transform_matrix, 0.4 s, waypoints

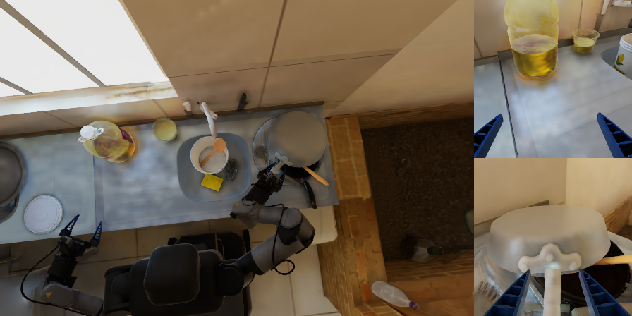R 387 -451 235, 69 -67 -29, -70 -72 0, 54. L 238 410 292, 88 -37 -28, -39 -92 0, 101. Camera 280 -240 1453, 14 -2 -99, -10 -99 0
right matrix: 0.214 -0.696 0.686 0.387 -0.203 -0.718 -0.665 -0.451 0.956 0.003 -0.295 0.235; gripper: 0.054
left matrix: 0.261 -0.386 0.885 0.238 -0.107 -0.922 -0.371 0.410 0.959 0.003 -0.282 0.292; gripper: 0.101

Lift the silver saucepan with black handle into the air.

right matrix: 0.211 -0.692 0.690 0.397 -0.198 -0.721 -0.664 -0.457 0.957 0.004 -0.290 0.188; gripper: 0.055
